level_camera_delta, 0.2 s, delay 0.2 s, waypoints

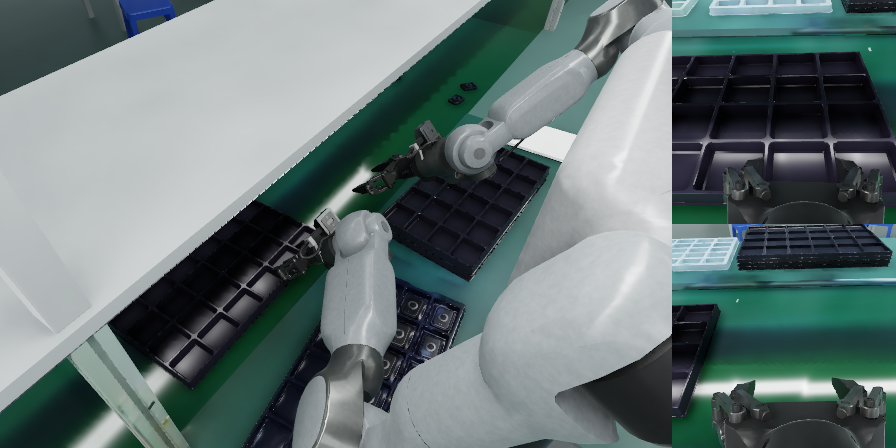R 68 742 857, -64 64 43, 56 0 83, 88. L -116 812 665, -60 69 41, 56 0 83, 79. Camera 826, 0 72 69, 100 0 0

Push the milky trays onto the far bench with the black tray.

R500500500500501499501 L503501501500500498511
